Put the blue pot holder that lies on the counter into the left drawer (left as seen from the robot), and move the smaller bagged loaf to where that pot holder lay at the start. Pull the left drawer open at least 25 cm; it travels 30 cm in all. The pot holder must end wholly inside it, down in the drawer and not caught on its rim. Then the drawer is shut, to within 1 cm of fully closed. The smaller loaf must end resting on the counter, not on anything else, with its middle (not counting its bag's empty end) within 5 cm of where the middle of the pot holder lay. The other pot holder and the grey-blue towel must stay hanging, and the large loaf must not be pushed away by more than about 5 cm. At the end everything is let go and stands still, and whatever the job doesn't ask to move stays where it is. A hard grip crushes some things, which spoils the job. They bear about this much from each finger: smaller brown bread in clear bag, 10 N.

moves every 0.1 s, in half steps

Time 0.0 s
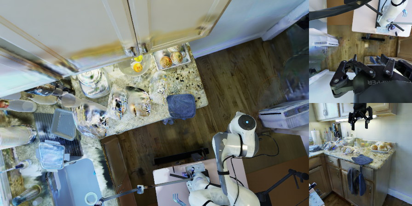C585 R613773226517596478406510467088e589707122

R478508498503494501460
R454518498503486503460
R413534495506476504460
R381546491511466506460
R354558483515458509461
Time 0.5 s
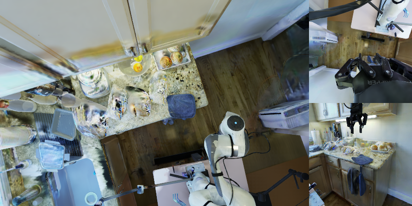C585 R604776226519596480409509460057e589707121

R338564477517452510470
R332566473517450510479
R332568471518448512488
R332570473518448512500
R335570474516448513500
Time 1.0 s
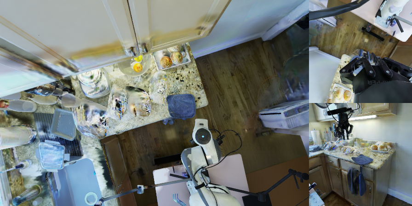C585 R571788224519598494425510435026e590708114

R336570475515448511500
R337568477515448511500
R336568480515448511500
R334568483514448512500
R334572483514450512500
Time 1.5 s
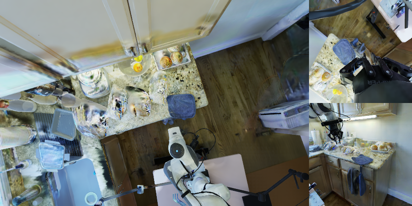C585 R536801220512599511452516414026e590708114

R333574485514450512500
R334580483515452509500
R336582480515452509500
R339586478518454508500
R343588481522454506500
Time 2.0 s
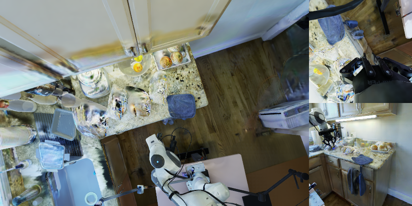C585 R504815216501597523479523405026e582707124

R348592479524458505500
R348594475524462505500
R361590474522468506500
R372582478520472507500
R385572483518476508500
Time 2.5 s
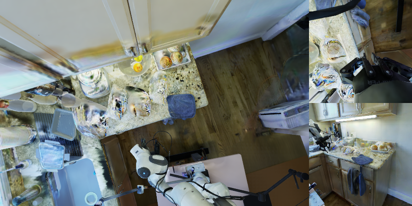C585 R480832210492592538502538408026e570709138

R393566488516480506500
R395564488516482506500
R391566483516482508500
R380572478519478509500
R374578474519478509500
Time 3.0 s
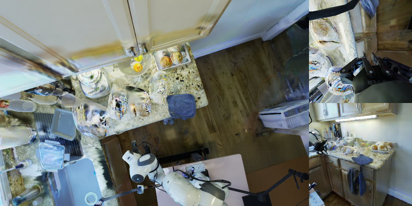C585 R464842206484587546512548413026e560714150

R367590482523476508500
R364600490526478506500
R372608515529482507500
R382614534527486508500
R409602551523492508500
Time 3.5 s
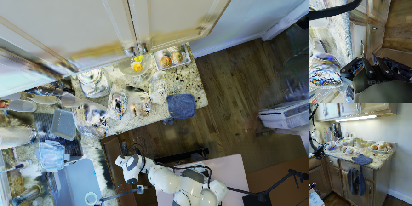C585 R441861203472578556523562425026e541729162

R430586562520496507500
R454552550513500505500
R470524532510500504500
R479504517508500503500
R487492510508500503500
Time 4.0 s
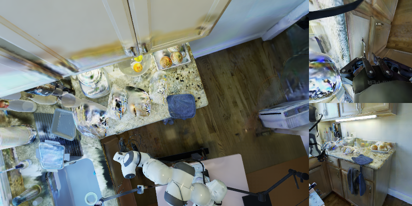C585 R435871209470575559523566428026e533739167

R492490508506502504500
R494492507505502502500
R498496505
R500498504
hold
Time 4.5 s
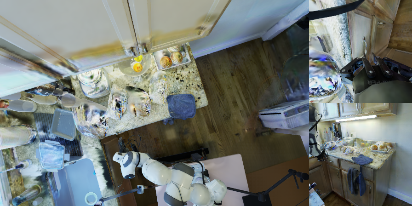C585 R434870209470573561522568430026e533739166

hold
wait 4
R492516512
R485532526
R477552538
R469566545
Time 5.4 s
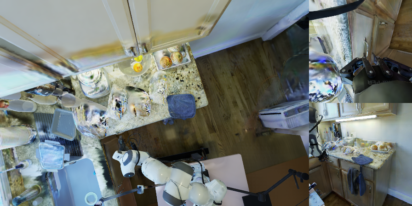C585 R433873213470572562522569431026e531742167

R469566541
R469560535
R472548527
R476538521
R480534515
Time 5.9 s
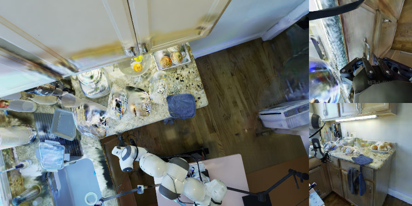C585 R430881219471572563520569431026e528750171

R484532513
R487534505
R490536502
R491528499
R493520499
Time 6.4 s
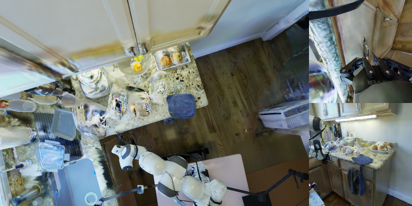C585 R429885220471572563521569431026e526754172

R493514499
R493508499
R493508499
R494506500
R494506500
R496506500
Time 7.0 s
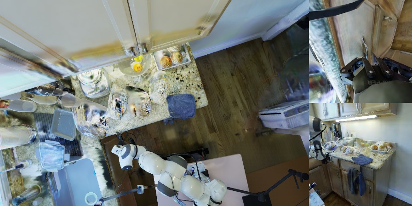C585 R428886220470573562521568430026e526755172

R498504501
hold
hold
hold
hold
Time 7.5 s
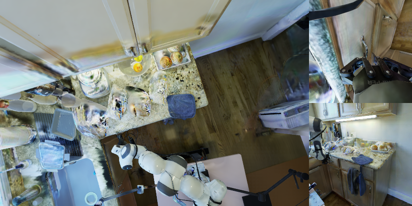C585 R428887220470573561522568430026e526756173

hold
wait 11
R503498503500500500473
R503498503500500500473
R503500501500500500477
R501502493500500500486
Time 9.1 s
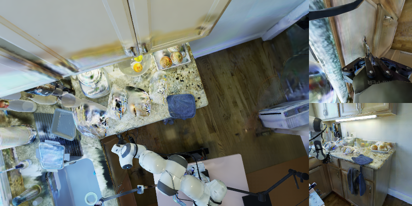C585 R428886221470573561522568430012e526756173

R503504492500500500489
R503504492500500500489
R503504492500500500489
R503504492
R503504492
R503504492
R503504492
R503504492
R503504492
R510504468497500499490
R517504443495500498490
R526504413492500497490
R534504388488500496490
R539504371485500495490
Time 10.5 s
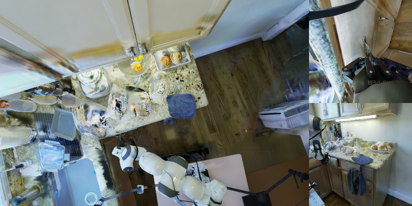C585 R430886214470574560523566429012e527753172

R542504361482500494490
R541502366482502494490
R538502373482504494490
R528502406488504496490
R519502438490504498490
